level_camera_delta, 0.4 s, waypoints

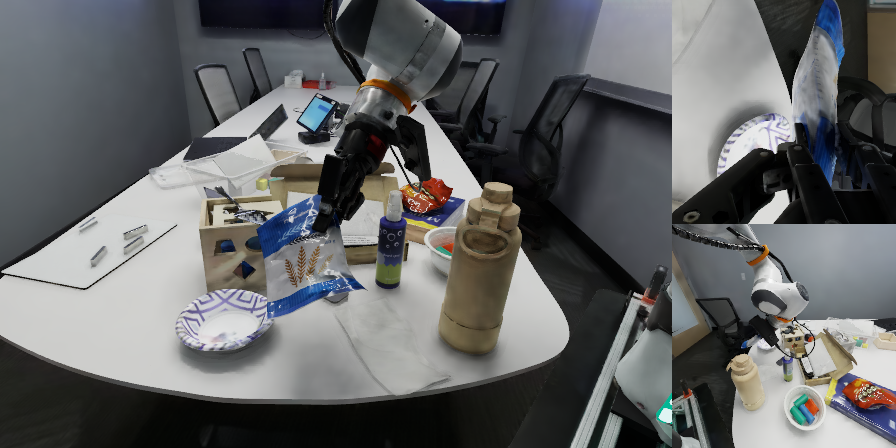R -9 254 521, -38 70 -60, -31 -71 -63, 25. Camera 448, 1 43 90, 100 -2 0

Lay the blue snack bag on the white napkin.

R535520557498438507501
